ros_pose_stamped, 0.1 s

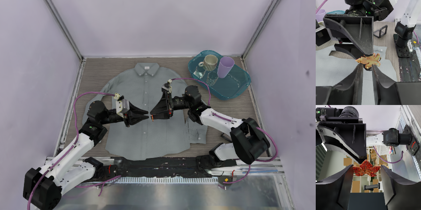R 189 -6 256, -1 100 -2, 3 -2 -100, 45. L 182 27 272, 7 -100 0, -100 -7 0, 14. Camera -158 -7 980, 47 -3 -88, -10 -99 -2
right_pose: {position: {x: 0.1894, y: -0.0061, z: 0.2557}, orientation: {x: -0.714, y: -0.017, z: -0.007, w: 0.700}}
right_gripper: {position: 0.0451}
left_pose: {position: {x: 0.1817, y: 0.0274, z: 0.2723}, orientation: {x: 0.519, y: -0.482, z: 0.515, w: 0.483}}
left_gripper: {position: 0.0145}

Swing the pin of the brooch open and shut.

right_pose: {position: {x: 0.1893, y: -0.0061, z: 0.2559}, orientation: {x: -0.714, y: -0.017, z: -0.006, w: 0.700}}
right_gripper: {position: 0.0202}
left_pose: {position: {x: 0.1815, y: 0.0252, z: 0.2704}, orientation: {x: 0.521, y: -0.480, z: 0.516, w: 0.481}}
left_gripper: {position: 0.0143}
